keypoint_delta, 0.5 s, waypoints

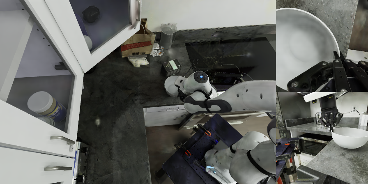R 296 956 460, -4 98 18, 18 18 -97, 3. Camera 1031, 0 89 46, 100 0 0

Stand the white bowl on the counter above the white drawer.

R498520514495495527506506475
